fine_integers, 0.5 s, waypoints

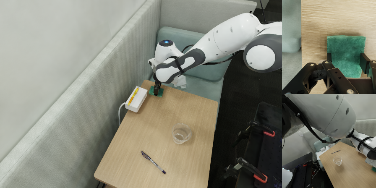R 687 -177 14, 0 0 -100, -28 96 0, 51. Camera 417 499 829, 32 -56 -76, -84 -54 5
68723,-17691,1365,4372,-31106,71,5088

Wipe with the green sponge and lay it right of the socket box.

68525,-17624,3023,4381,-31126,-63,8820
